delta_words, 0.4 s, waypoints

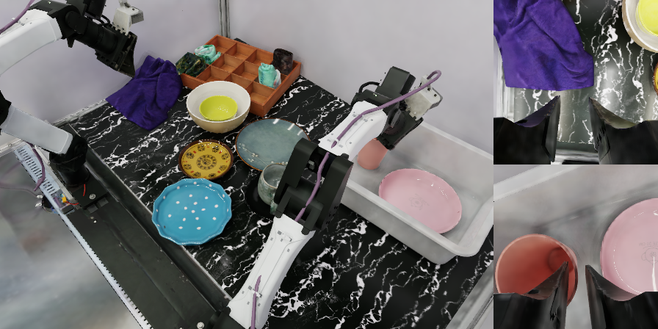R 363 693 676, 60 68 42, 49 10 -87, 18. L -320 622 877, 43 75 50, 76 0 -65, 30. Camera 823, 0 76 65, 100 0 0

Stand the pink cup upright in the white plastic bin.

R left 6 up 4 near 10 tipnear 3 ccw 1 tipleft 1 open 1 L right 0 close 1
